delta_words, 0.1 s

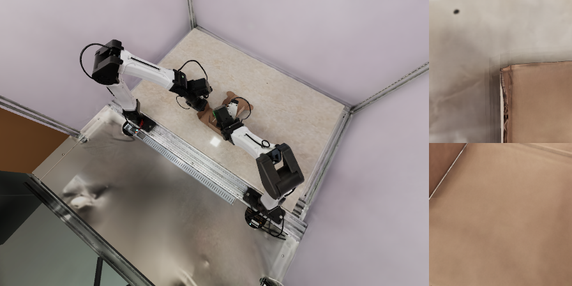R 72 754 369, 10 75 66, 96 11 -27, 0. L -66 770 435, 31 95 7, 77 -21 -60, 1. Camera 819, 0 96 30, 100 0 0

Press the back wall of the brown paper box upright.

R right 1 down 7 away 8 tipnear 1 L right 0 tipaway 0 close 1
